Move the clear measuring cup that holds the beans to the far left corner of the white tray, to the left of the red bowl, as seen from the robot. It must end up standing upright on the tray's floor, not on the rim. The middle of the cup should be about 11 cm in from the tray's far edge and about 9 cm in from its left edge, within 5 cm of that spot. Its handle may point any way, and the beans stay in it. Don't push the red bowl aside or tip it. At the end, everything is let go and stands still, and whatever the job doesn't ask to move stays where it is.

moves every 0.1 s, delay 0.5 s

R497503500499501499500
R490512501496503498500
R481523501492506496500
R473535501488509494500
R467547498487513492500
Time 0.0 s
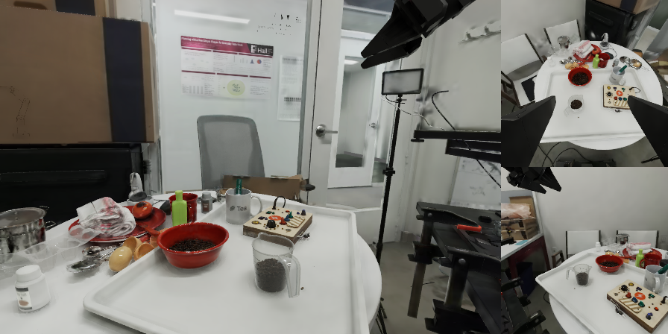C511 R546477368427562530538500593086

R463556495487515490500
R463565491487517489500
R466572487488519489500
R470576483491520489500
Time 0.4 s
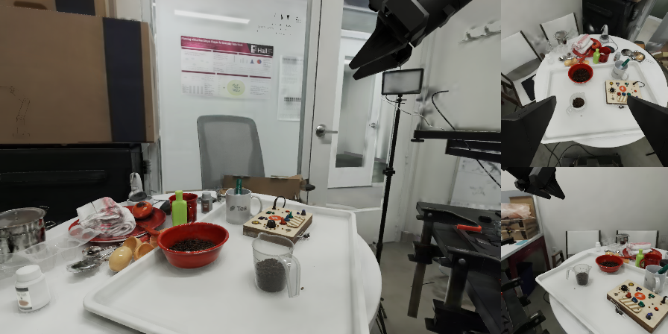C511 R540486368433569529545506589086

R476577480495519490500
R483576479497518491500
R489572479499517492500
R495563481501515493500
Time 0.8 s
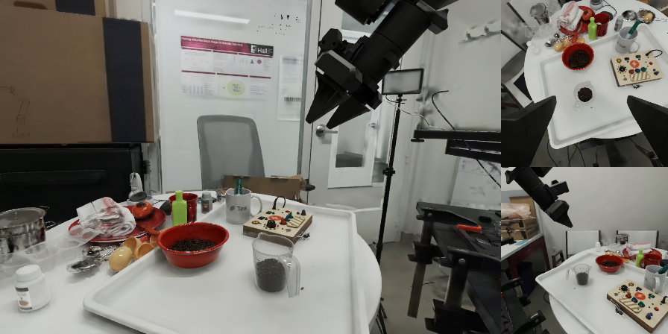C511 R524516363455584530569511572086

R499552484502512495500
R501539487502508497500
R500522492502505498500
R500508497
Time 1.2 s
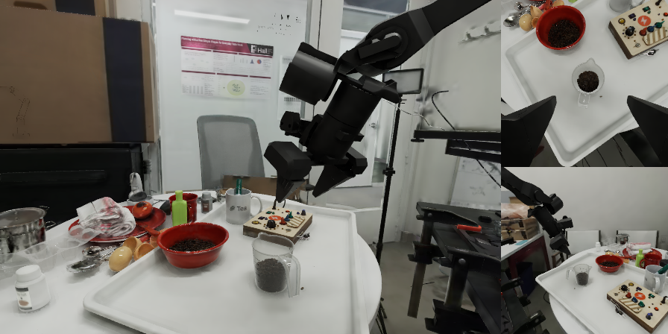C511 R519542355473590535583504555086

hold
hold
hold
hold
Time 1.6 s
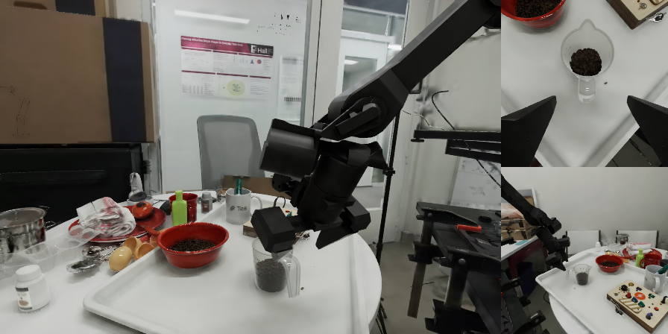C511 R520559350483590541590497544086

R498504501
R496508501
R496511503499500500486
R496511503499500500486
R497511503499500500482
R497511504499500500494
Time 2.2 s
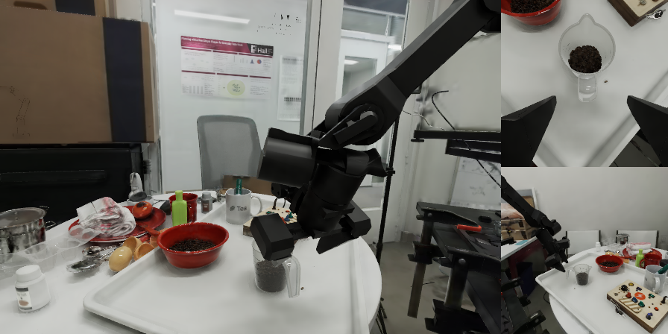C511 R520560350483589541590497543086

R497511504499500500480
R497511503499500499494
R498507502500500499492
R499505502500500500508
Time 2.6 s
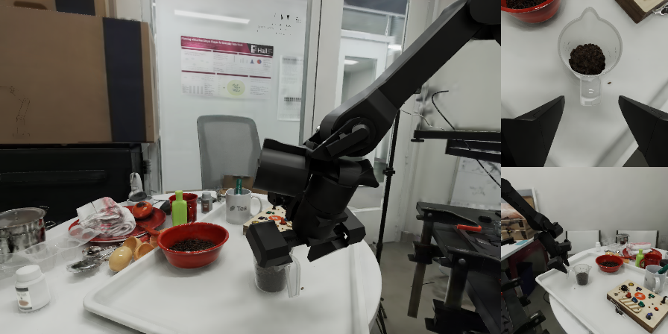C511 R518564351483590541590497543066

R500505502
R500504501500500500460
R500501500500500500460
R500500500500500500469
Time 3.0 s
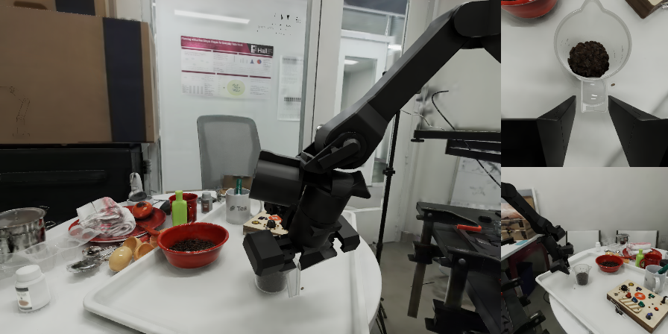C511 R517568352484590540590497543049

R500500500500500500479
R500500500500500500479
R500500500500500500479
R500496500
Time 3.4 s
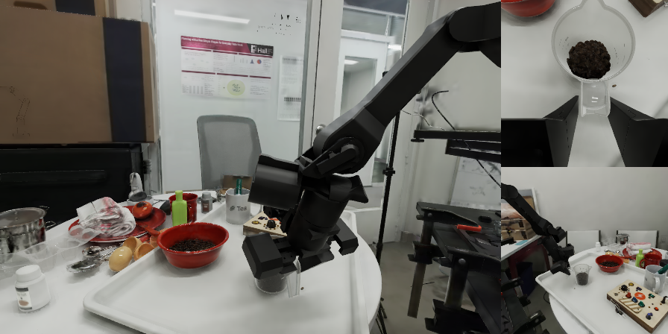C511 R517569353483590540590498543022

R500491500
R500486500
R499485500
R499485500
R499487500
R500493500
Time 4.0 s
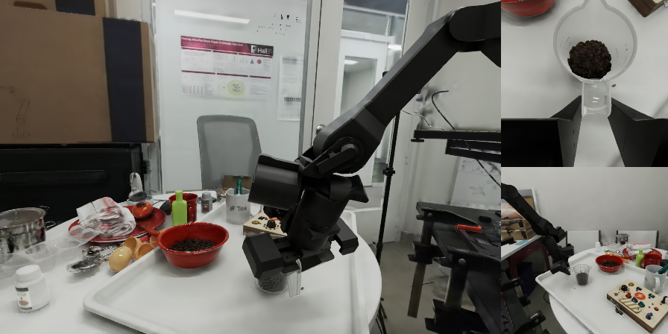C511 R517568353484590540590497543022

R500498500
hold
hold
R496500496500494500490
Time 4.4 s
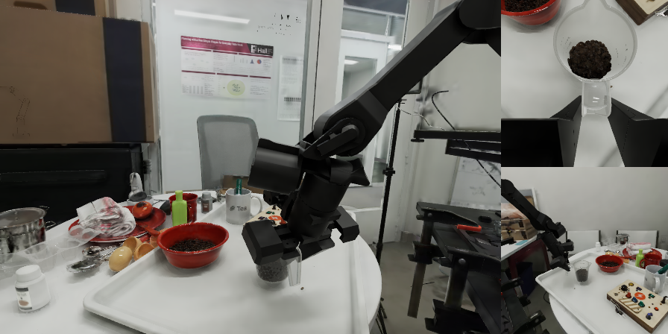C511 R517562353484590540590497543022

R491500492500489499490
R488499491500486499490
R488499492500487500490
R488500492501487500490
R488500493501487500490
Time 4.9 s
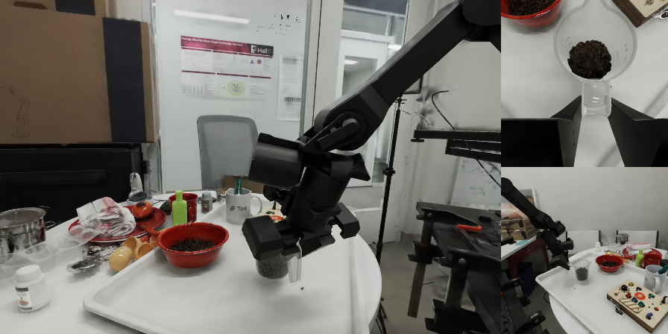C511 R517562353483590540590497544022

R487500494501487500490
R486499495500488500490
R486499496500488500490
R486500497500488500490
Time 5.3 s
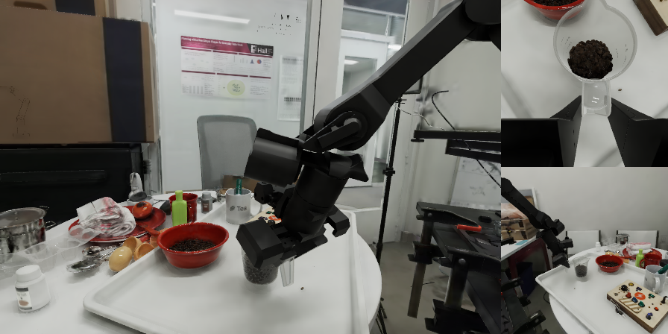C511 R512562349476590536579497561022

R486501497501489500490
R486500498501489500490
R486500499501490500490
R486499499500490501490
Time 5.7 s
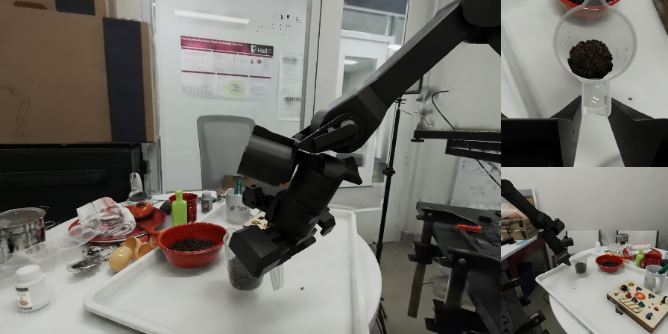C511 R507562347471591531568497574022

R487500500500490500490
R486500500501490500490
R486500502501491500490
R486500502500492500490
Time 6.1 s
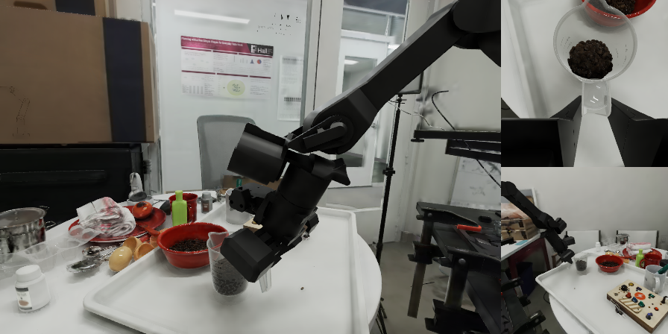C511 R501562346466590527555496583022

R486500502500491500490
R486499503501491501490
R486500502501492501490
R486500503500493500490
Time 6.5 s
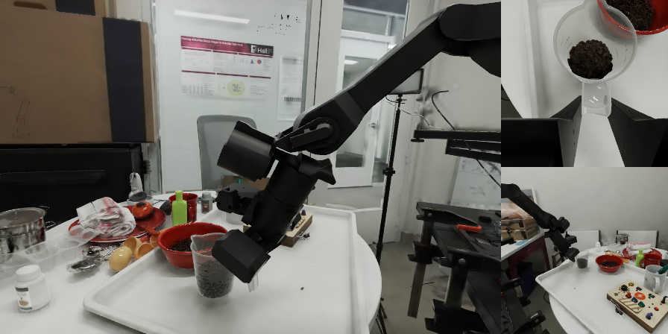C511 R496562346463590522544496590022

R486499503500493500490
R487500504500493500490
R487500504500493500490
R488500504500494500490
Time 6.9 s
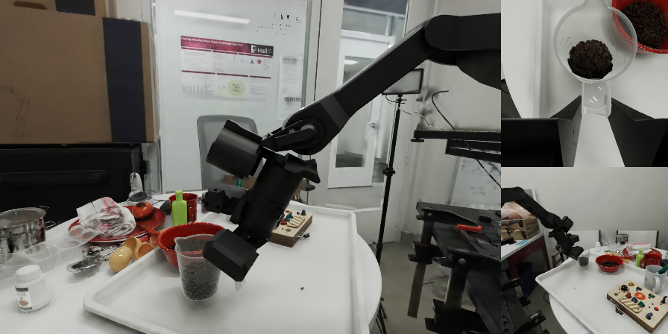C511 R490563347460590517532496595022

R492499502500496501490
R493500502500497501490
R492501502500496500490
R492500502500496500490
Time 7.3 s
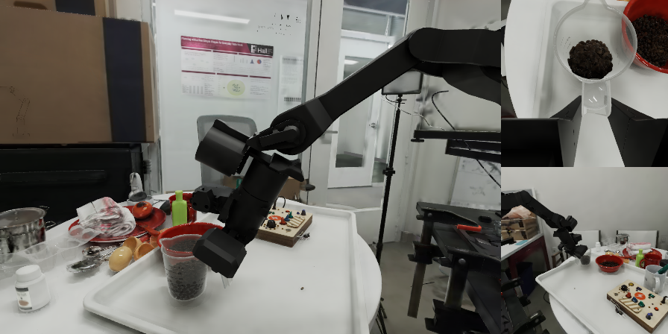C511 R485563348459590514524496597022

R493500502
R493501503500498500490
R493502502
R494502501500498500490
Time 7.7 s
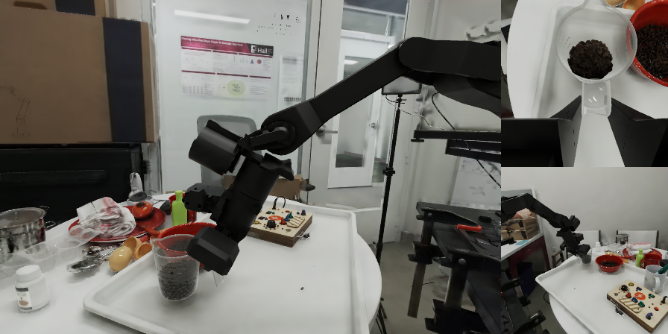C511 R482563349458590511519496598022

R497501501
R497502500
R497503500
R497503500
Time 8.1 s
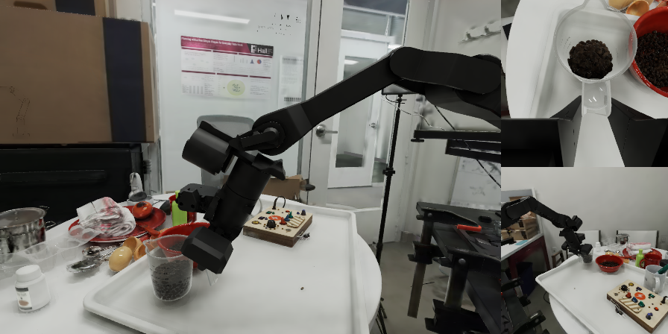C511 R479564350458590510515497599022

R497503500
R496503501
R497503500
R499503500
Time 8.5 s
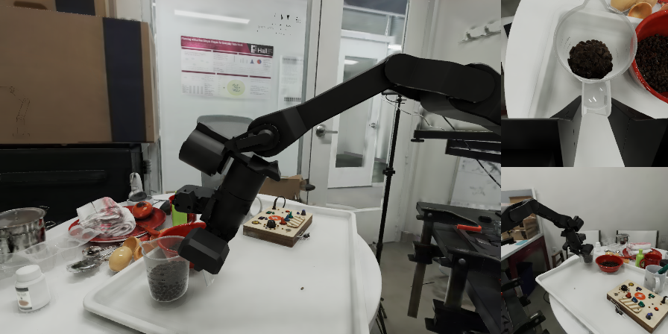C511 R478565350458590509515497599022

R499503500
R499505500
R499505500
R499504500
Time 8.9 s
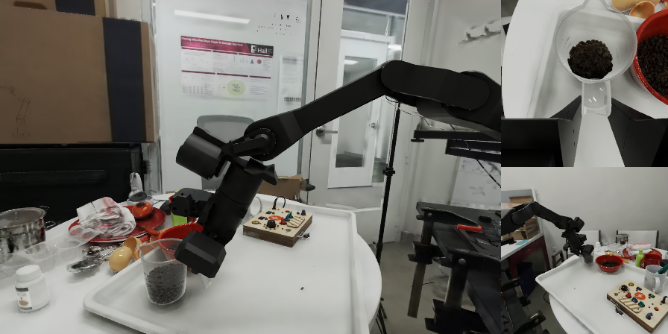C511 R477566351458590509515497599022

R499503500
hold
hold
hold
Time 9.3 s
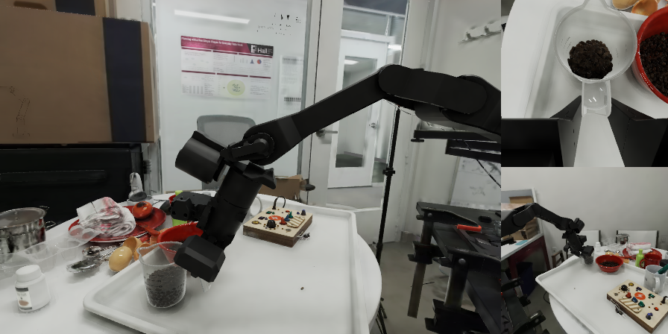C511 R477568351458590509515497599022

hold
R500500500500499500521
R500500500500500500521
R500499501500500500520
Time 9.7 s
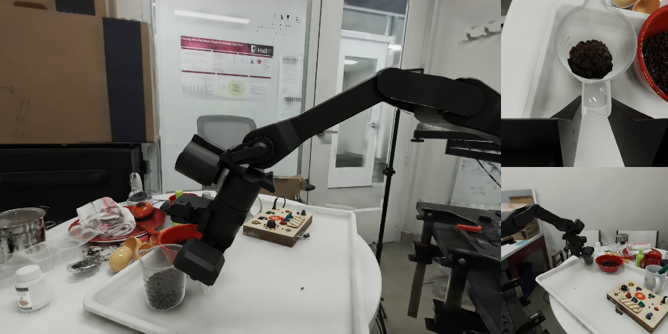C511 R477569351458590509515497599022

hold
hold
hold
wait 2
R501495499500500500520
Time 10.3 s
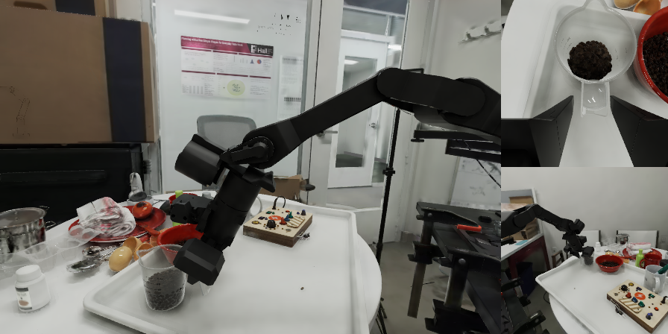C511 R477568351457590509514497599042

R504490499500500500520
R505487500500500500533
R505486500500500500521
R505486500500500500512
R505486499
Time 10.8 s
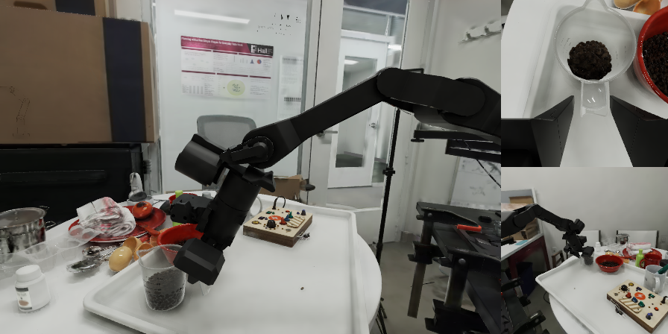C511 R477568351458590509514497599053

R505487499
R505486499
R505485498
R505487498
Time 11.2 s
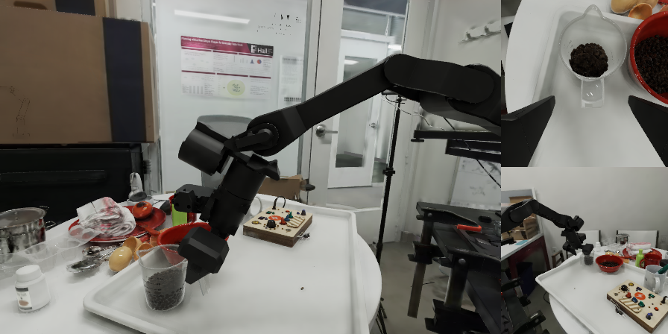C511 R479562350458590509514497599086

R503493499
R501498500
hold
hold
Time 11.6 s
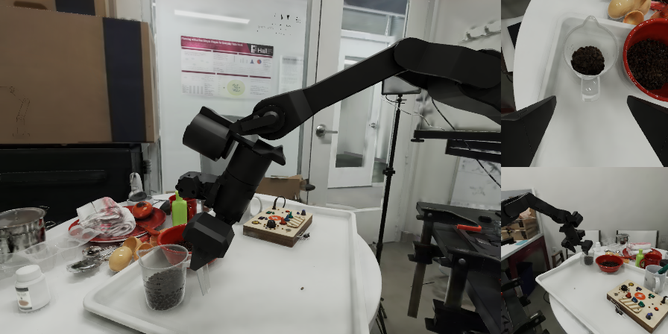C511 R480557350458590509514497599086

hold
hold
hold
hold
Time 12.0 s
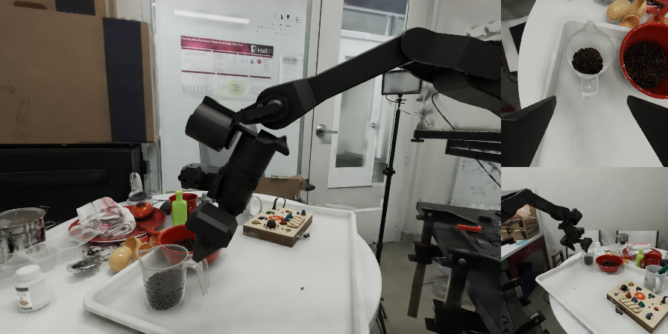C511 R481555350458590509514497599086

hold
hold
hold
hold
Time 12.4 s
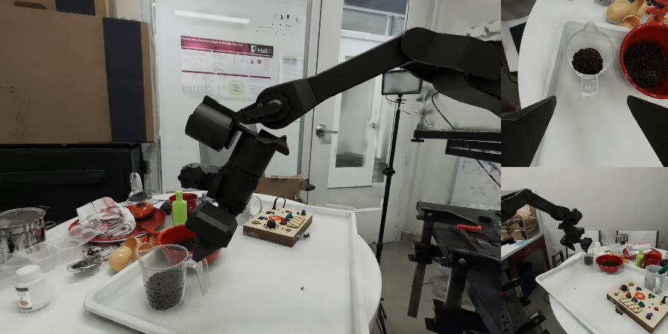C511 R481555350457590509514497599086

hold
hold
hold
hold
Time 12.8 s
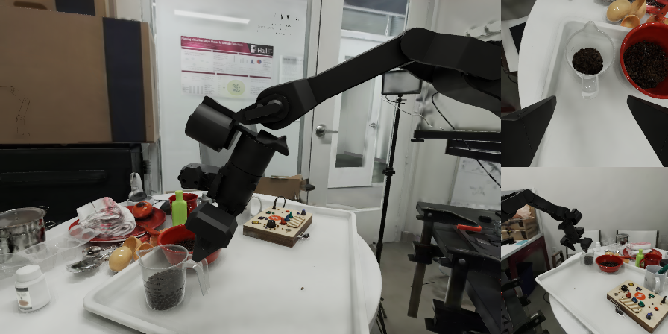C511 R481555350458590509514497599086

done
